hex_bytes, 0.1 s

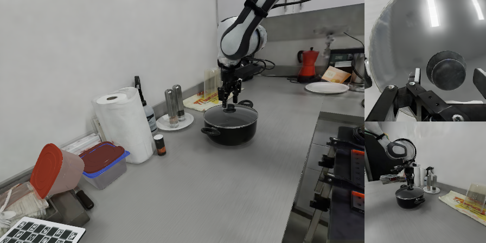R 178 325 749, 2 100 -1, -76 1 -65, 72. Camera 481, -6 45 89, 99 13 0

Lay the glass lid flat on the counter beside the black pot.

8008008008008008002DF
